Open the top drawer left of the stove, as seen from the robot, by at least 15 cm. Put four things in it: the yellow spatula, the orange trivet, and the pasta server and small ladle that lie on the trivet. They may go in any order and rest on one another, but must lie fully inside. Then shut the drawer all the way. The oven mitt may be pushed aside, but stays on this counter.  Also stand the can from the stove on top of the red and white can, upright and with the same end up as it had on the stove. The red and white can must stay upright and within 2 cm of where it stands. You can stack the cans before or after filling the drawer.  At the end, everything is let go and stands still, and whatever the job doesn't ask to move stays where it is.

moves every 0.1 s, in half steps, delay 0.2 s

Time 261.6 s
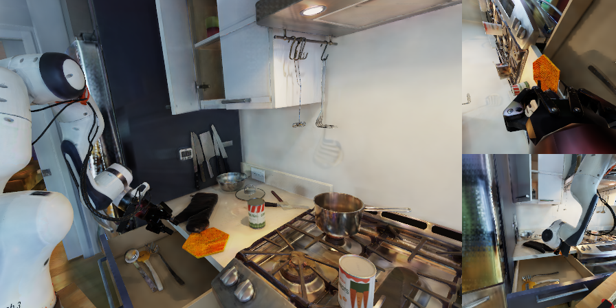C514 R435619447581557490444582513051e385481389

R491502513492486485500
R494502513494486486500
R494502513494488486500
R497502512493488488500
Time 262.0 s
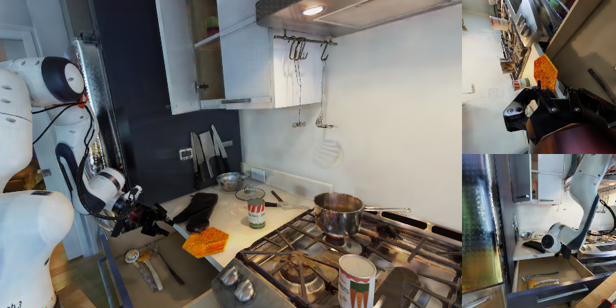C514 R431619446585552493448585507051e383482391

R498502513496492489500
R502502514497494492500
R506500516499496493500
R507500517499496493500
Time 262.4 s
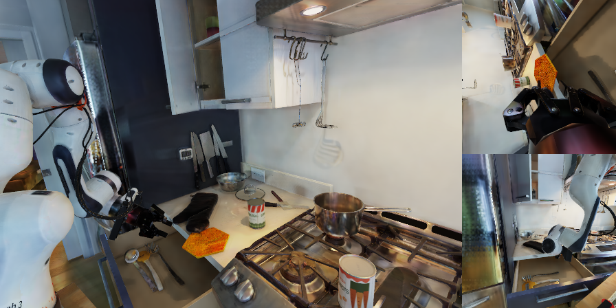C514 R430620446587550495450587503051e382482391

R507500517499496493500
R507500517498496495500
R506502516
R502502514
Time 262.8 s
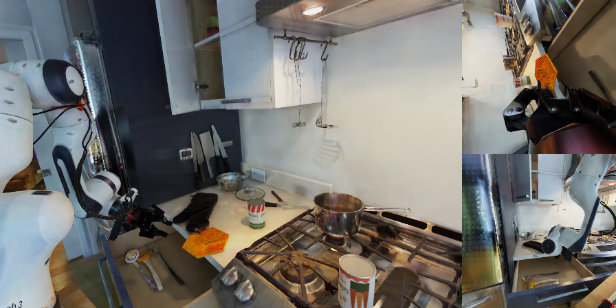C514 R431619446587548495452587502051e382483392

R502502510
R501502507
hold
hold
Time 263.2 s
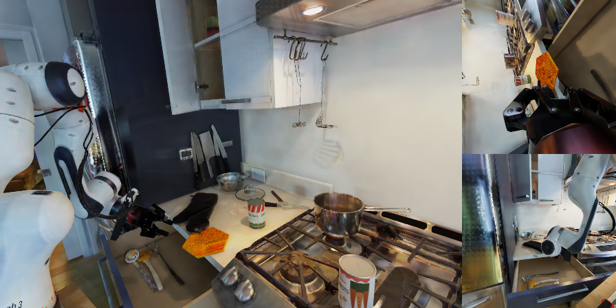C514 R431620448588547496453588502051e382484393

hold
hold
hold
hold
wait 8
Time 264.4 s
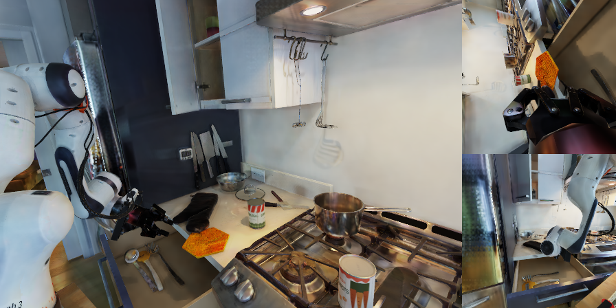C514 R431620448588547496453588502051e382484393

hold
R504514497499500488500
R508528497500500478500
R512550497499500462500
R513570504501500452500
R520584510501498447495
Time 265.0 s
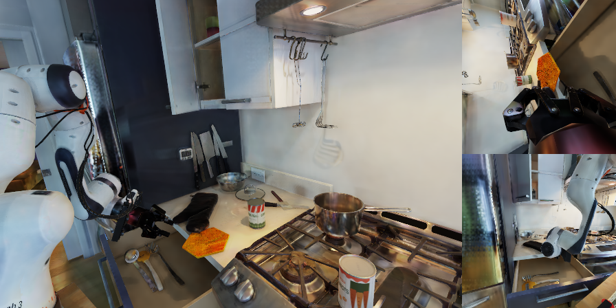C514 R433620447591541495459591500051e380488397

R526590515502498445495
R543574517503498457500
R556558517505498467500
R549534517506498478500
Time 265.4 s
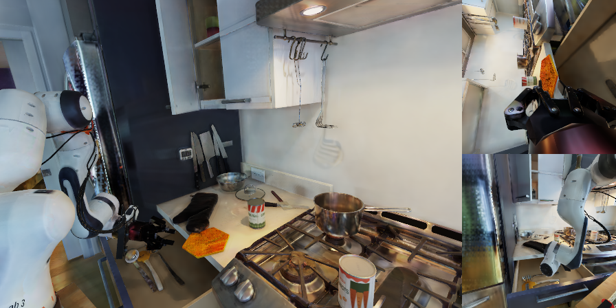C514 R435630445598519494480598497046e374502408

R549516517506498487500
R542506514508498493500
R539504510507498495500
R530506506506498496500
